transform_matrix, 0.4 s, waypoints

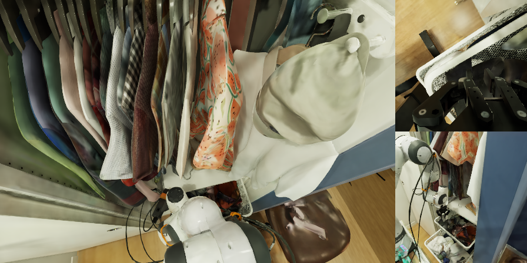R 395 83 -67, -14 4 -99, 85 -51 -14, 26. Camera 298 13 1036, 47 -10 -88, -20 -98 1
matrix: 0.510 0.849 -0.142 0.395 0.860 -0.509 0.043 0.083 -0.036 -0.144 -0.989 -0.067; gripper: 0.026

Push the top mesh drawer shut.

matrix: 0.447 0.878 -0.169 0.384 0.888 -0.458 -0.030 0.075 -0.104 -0.136 -0.985 -0.027
